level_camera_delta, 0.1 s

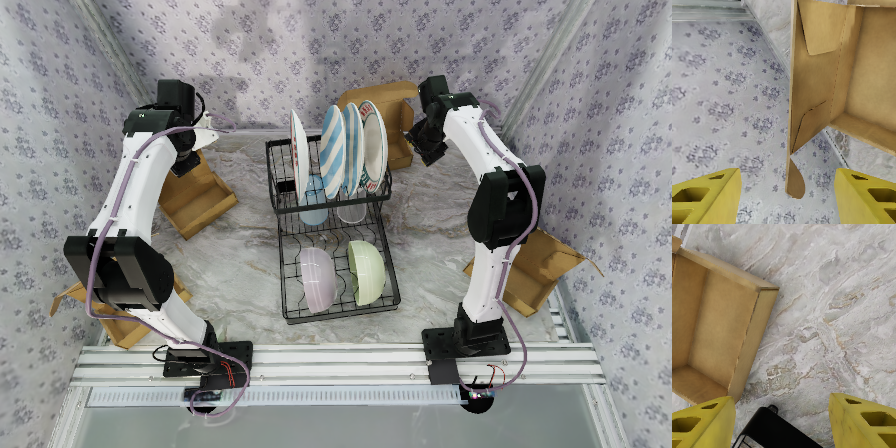R 223 692 629, -2 93 38, 57 32 -76, 45. L -382 589 528, -49 75 44, 55 66 -52, 45. Camera 852, -1 86 50, 100 1 0

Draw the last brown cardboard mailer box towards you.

R466518525500522517501 L500500500500500500501
